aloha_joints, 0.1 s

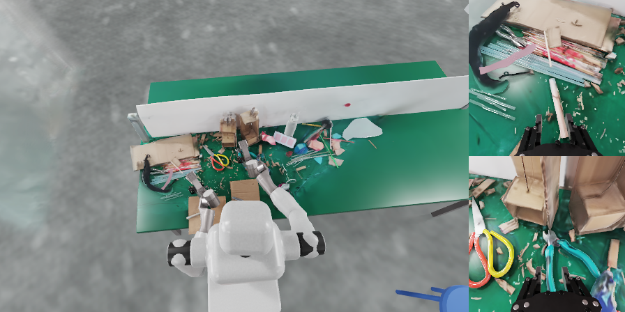R joints 35 10 -42 -68 44 43 -26, 613 -50 69, 68 17 -71, 25 -97 0, 33. L joints 6 -2 15 -103 -32 32 63, 443 262 59, 62 45 -65, 59 -81 0, 38. Camera -129 36 1399, 49 -2 -87, -7 -100 -1
[0.100, -0.034, 0.267, -1.790, -0.556, 0.556, 1.097, 0.54, 0.610, 0.173, -0.738, -1.194, 0.763, 0.746, -0.446, 0.48]

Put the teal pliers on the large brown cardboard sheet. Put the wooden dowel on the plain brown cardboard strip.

[0.052, -0.067, 0.265, -1.731, -0.547, 0.532, 1.129, 0.55, 0.610, 0.173, -0.738, -1.194, 0.763, 0.746, -0.446, 0.49]
